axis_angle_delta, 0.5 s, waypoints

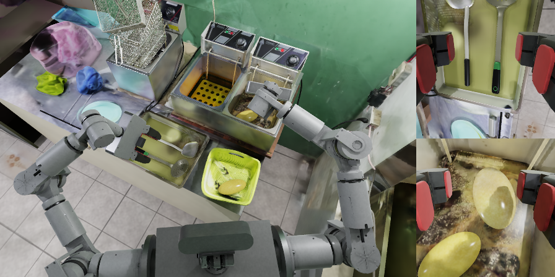R 734 -313 270, 57 -20 -80, -35 -94 -1, 106. L 515 270 190, 21 -20 -96, -82 50 -29, 106. Camera -14 12 1239, 47 -2 -88, -7 -100 -2

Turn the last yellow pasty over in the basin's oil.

right position: -0.1 0.0 -0.2; rotation: 0.21 -0.97 -0.15 2.6
left position: 0.0 0.0 0.0; gripper: 10.6
